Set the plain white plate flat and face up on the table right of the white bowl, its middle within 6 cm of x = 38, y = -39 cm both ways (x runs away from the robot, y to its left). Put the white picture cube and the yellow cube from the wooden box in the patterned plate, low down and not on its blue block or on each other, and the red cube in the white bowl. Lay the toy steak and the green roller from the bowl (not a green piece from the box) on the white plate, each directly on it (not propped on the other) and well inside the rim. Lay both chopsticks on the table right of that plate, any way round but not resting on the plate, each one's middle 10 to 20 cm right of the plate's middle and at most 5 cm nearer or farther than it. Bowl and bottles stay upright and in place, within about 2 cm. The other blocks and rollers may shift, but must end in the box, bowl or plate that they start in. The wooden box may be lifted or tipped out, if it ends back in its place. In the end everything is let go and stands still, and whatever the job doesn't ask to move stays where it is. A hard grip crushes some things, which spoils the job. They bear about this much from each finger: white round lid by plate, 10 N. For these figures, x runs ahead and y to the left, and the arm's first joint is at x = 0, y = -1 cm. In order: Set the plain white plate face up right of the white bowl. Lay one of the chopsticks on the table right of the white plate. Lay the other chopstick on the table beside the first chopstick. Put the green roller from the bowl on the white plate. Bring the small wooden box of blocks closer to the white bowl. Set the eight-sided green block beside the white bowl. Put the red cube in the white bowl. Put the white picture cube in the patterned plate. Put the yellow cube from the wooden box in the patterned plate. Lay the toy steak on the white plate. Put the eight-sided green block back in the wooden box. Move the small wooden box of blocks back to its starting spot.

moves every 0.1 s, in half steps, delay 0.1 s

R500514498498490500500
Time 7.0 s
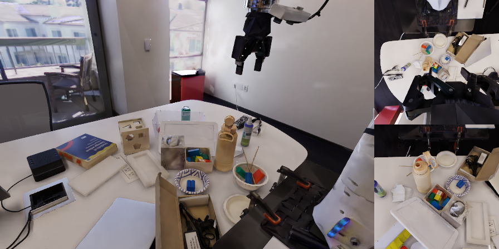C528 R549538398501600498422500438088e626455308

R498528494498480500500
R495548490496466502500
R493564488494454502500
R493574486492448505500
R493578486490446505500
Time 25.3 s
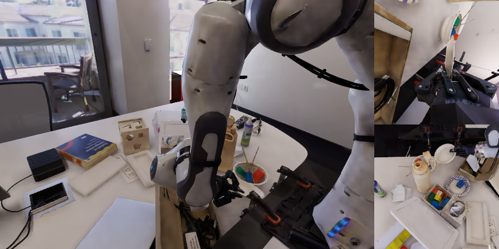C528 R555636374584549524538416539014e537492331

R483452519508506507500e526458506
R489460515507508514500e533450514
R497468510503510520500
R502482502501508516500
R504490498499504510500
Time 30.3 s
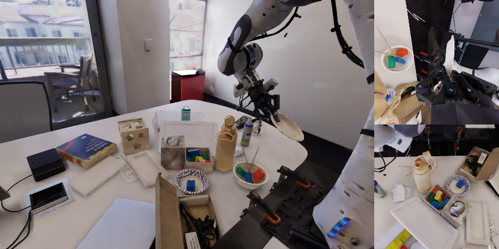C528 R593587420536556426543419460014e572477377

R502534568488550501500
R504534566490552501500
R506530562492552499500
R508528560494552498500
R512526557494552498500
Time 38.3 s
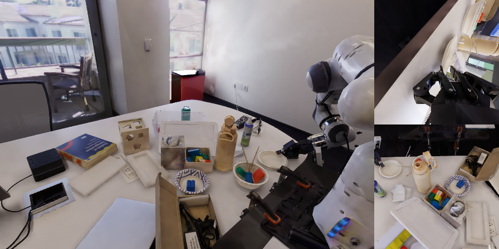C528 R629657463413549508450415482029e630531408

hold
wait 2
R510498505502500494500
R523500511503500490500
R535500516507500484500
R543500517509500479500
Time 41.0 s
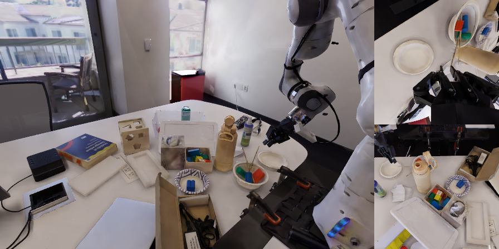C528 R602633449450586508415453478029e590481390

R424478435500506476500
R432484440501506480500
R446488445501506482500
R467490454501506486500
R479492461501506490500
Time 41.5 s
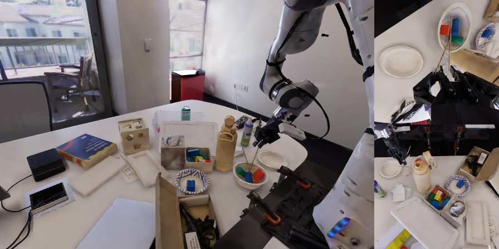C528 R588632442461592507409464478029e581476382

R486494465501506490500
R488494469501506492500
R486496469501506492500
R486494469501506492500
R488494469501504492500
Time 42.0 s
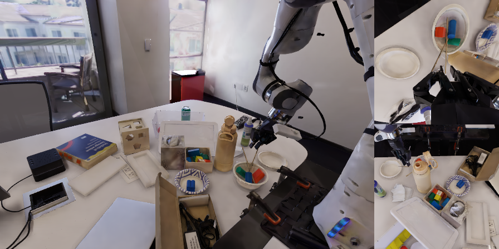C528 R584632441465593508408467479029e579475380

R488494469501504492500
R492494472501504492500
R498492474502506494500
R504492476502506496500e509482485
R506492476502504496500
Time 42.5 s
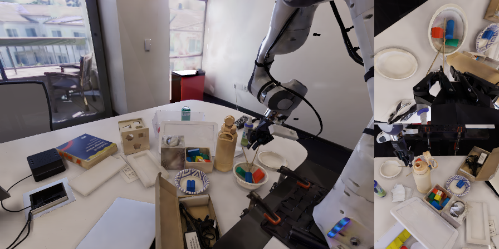C528 R582633440467594508407469479029e577475378

R509492477
R509490477
R507490482
R503492486
R502494494
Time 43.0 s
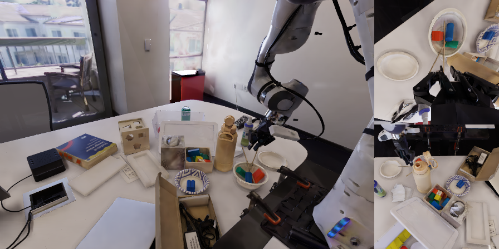C528 R582632437469595509406471481029e578474377

hold
hold
R502504502
R502504502
R502504502
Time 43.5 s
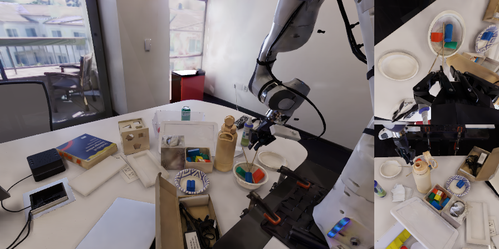C528 R582631437468594509406471481029e579472377

R500504502
R500504502
R500504502
R500504502
R500504502
R493522512500500504508
R485538523498498506508
R480556525498496506496
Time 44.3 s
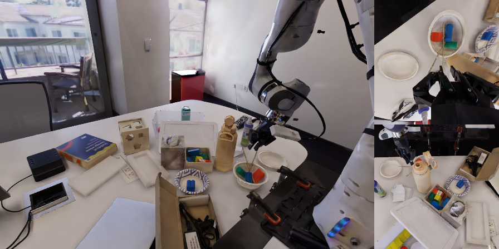C528 R581633437467594509407469480036e578475378

R480564525498498506490
R483558519498498504492
R485552515
R485542515
R485534515
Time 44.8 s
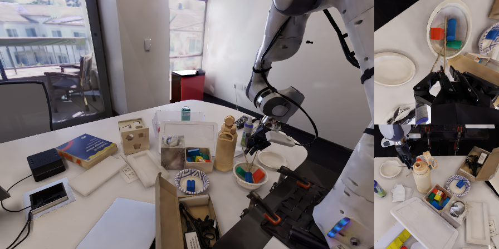C528 R579641439466594508407468480026e575480383

R487528513
R489526513
R489524511
R491520511
R493516510
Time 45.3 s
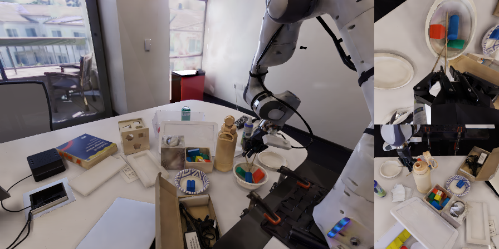C528 R578644439466594508407468480026e573484385

R495512508
R495508508
R497506508
R496504504
R498504498
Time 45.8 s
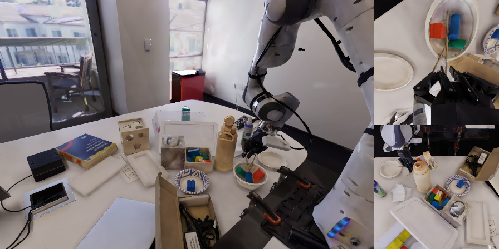C528 R577645440466594508407468480026e573485386

R500504498
R500504498
R498504498
hold
R498502498500500500474
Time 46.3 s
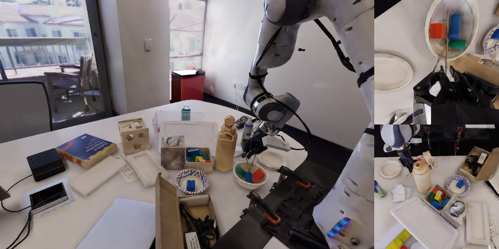C528 R577646439465593508408467480026e573485386

R500500500500500500474
R500500500500500500477
R500500500500500500487
hold
hold
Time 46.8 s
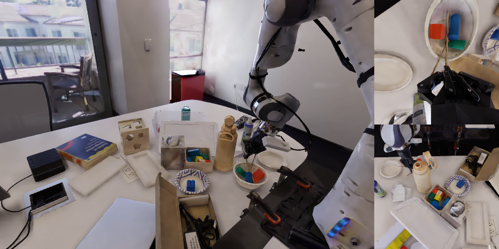C528 R577646439465593508408467480004e573484385

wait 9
R500482502
R500464502
R498438506
R496414506
R503398510498498498497
R511392511498494496497
R535414520497488492497
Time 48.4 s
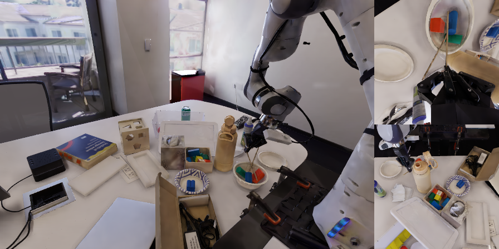C528 R579634445466594508408469475004e576479382

R556440526495480488497
R572464531495476486497
R552482523495482490497
R552494531495482490497
R557504540495478488497
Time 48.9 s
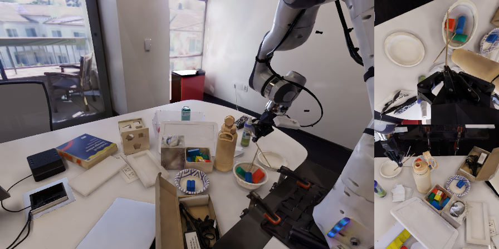C528 R589628450471596504410475464004e579476381

R569512552495474484497
R557512542495480488497
R559520546497478488497
R563526548497474486497
R572530556497470484497
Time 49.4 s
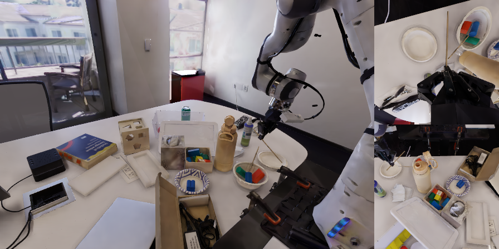C528 R600629458478598500415481452004e580480386

R559526548497474488497e513542541
R561530550497474488497e517546545
R563532552497472488497
R566536558497470486497
R551532549497476490497
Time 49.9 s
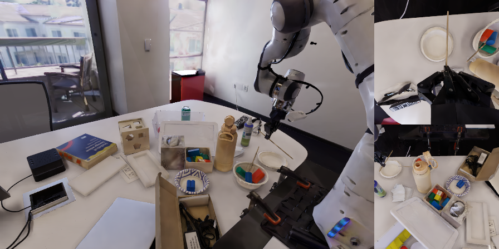C528 R613633466487599497423488438004e581488392

R551538551497476490497
R555542553497474488497
R564544560497470486497
R551538551497476490497
R553542551497476490497
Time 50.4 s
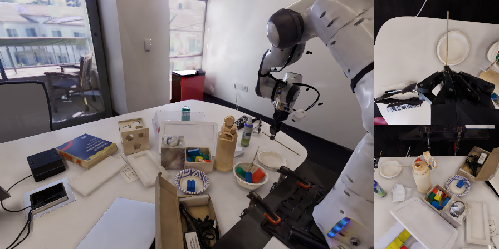C528 R624639474496600496432494427004e583498399

R557544552497476490497
R564548558497472488497
R551542551497478490497
R551546553497478490497e544562531
R549546551497478490497e544562529
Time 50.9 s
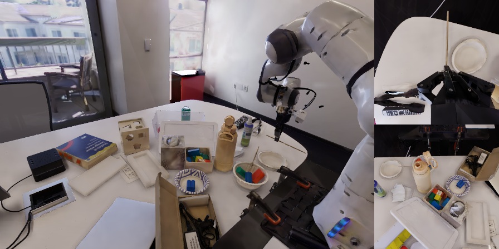C528 R634646481504600495443498418004e587508404

R547544553499478492497
R537532546502484494497
R525536539502490496497
R512536533502494498497
R504536530
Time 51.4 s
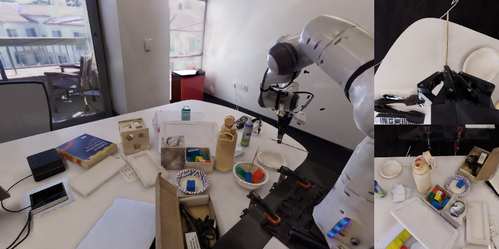C528 R641653486508599494451499413004e591517407

R504530526
R503526522
R503522520
R503522520
R503520518
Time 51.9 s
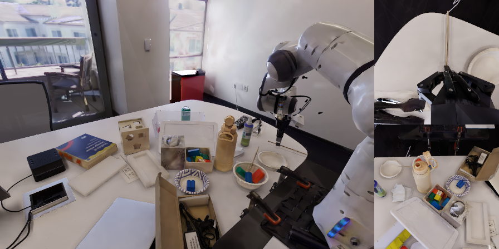C528 R641658487509599494452499412004e592521408

R503514518
R501508518
R501504518
R501502516
R501502510
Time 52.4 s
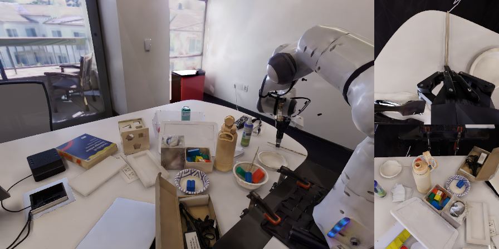C528 R641660488509599494453499412004e592523409

R498502506
hold
hold
hold
hold
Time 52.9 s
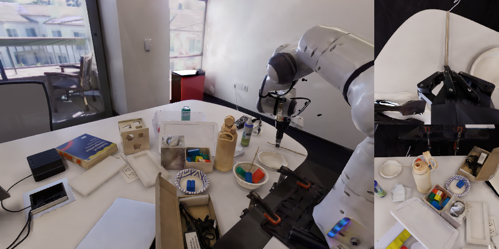C528 R641660488509599494453499412004e593523409

hold
R500496502
R498494500
R498494500
R498494500
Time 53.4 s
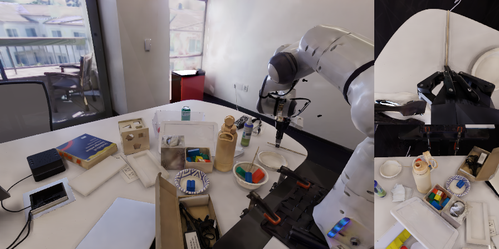C528 R641660489509599495452500412004e594523409

R498496498
R498498498
R500498496
R500500496
R500500496
R500500496498500500514
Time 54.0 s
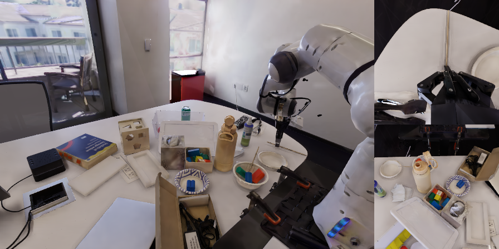C528 R641660489509600495452500412004e594523409

R500500496498500500513
R500500496498500500512
R500500496
R500500496
R500500496
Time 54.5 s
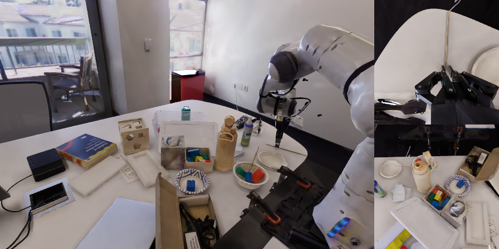C528 R641660489509600495452500412017e594523409

hold
hold
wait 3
R502474496
R499450492
R487438479502510502500
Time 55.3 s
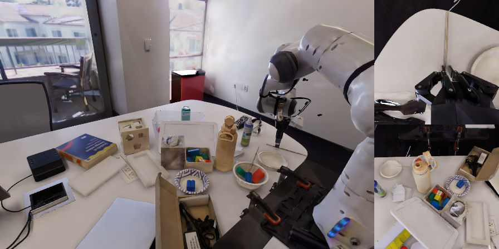C528 R641658488508600495452499412017e593520408

R472434464502522502500
R453440449502534504500
R440446442504544506500
R434452434505550508500
R433454430506552508500
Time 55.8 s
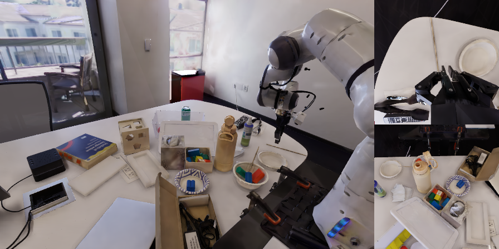C528 R634649482504600494435498424017e589509405

R439454430508552505509
R441454430508554503509
R445454429508554503507e471418452
R446454431510554503500e477418449
R446454431510554505500
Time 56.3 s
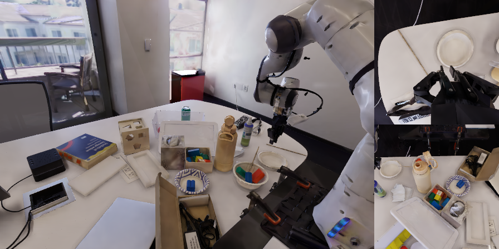C528 R622642470498600495414496449026e582497398

R444454431510554505500
R442454432510554505500
R442454434510556505500
R444456433510556505500
R446456433510556505500
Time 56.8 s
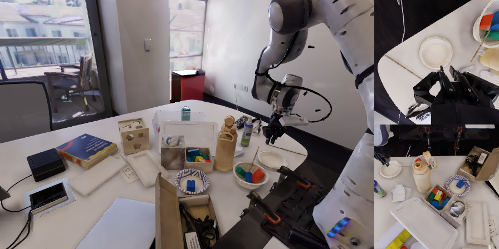C528 R611636457492600500402492481026e579485389

R448460433510554505500
R446462433510554503500
R446470435510554503500
R448476439510552503500
R463482456508540501500
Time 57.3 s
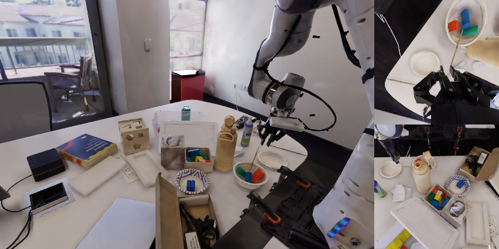C528 R598631444488599506402487517026e577476380

R474486464506534500500
R480488471506532498500
R482490475508530497500
R484492477508526497500e503486484
R489494483506520496500e503490488
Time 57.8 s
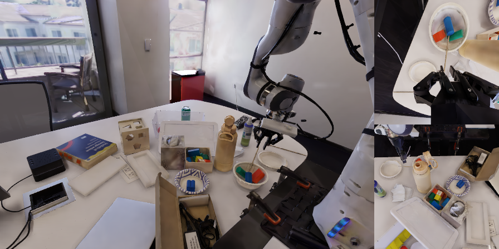C528 R592631439487599510406485532026e576473376

R495494486506518496500
R499492490506516498500
R501494492506516498500
R501494492506516498500
R501494492506516496500
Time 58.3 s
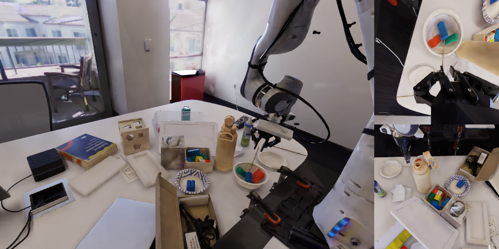C528 R589631436487599511410484539026e576472375

R504494494504512496500
R508494497504508496500
R510492499504506494500
R512492501504506494500
R512494501504506494500
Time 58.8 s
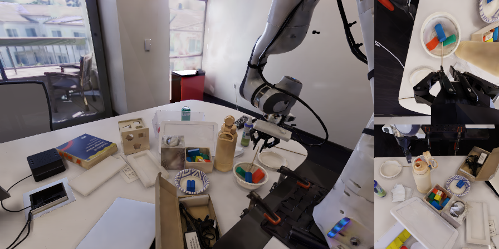C528 R588631435487598512411483543026e576472374

R512494501504504494500
R510496501504502496500
R506496500
hold
hold
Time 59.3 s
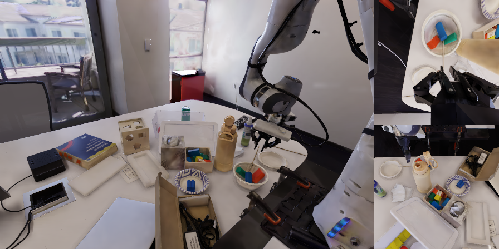C528 R589630435489599513412485545026e576472374

hold
hold
hold
hold
hold
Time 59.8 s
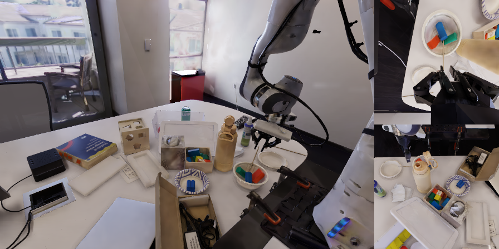C528 R589630435489599514411484544026e576472374

hold
R499518510496498504500
R499534520491496511500
R497554522491494511500
R502566526493496508500
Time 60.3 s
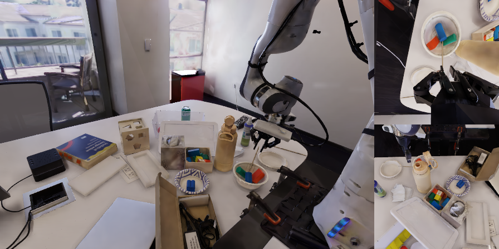C528 R588631435486598512411482543026e576473375

R506562524494496504500
R499562518494498502500
R495558516
R493552516
R493548514
